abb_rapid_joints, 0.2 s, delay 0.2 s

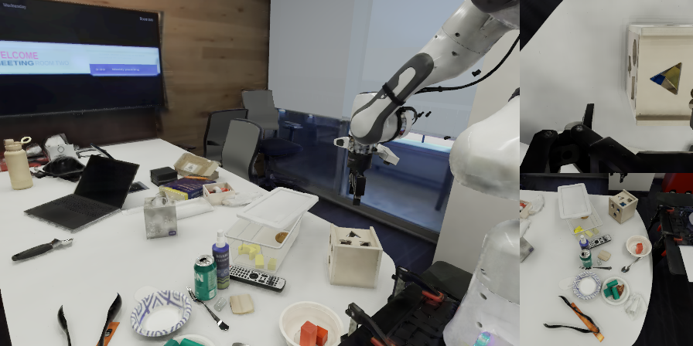R joints -71 28 38 -126 -31 145 -53, 469 -287 230, 1 0 -100, -66 75 -1, 88. Camera -38 571 649, 71 -62 -33, -65 -76 2
MoveAbsJ [-71.3,28.1,38.2,-126.0,-31.3,145.1,-52.6], vmax, fine, tool0;
g_MoveTo 87.6;

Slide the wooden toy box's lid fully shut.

MoveAbsJ [-71.9,27.3,39.0,-126.1,-30.1,143.8,-53.8], vmax, fine, tool0;
g_MoveTo 87.8;
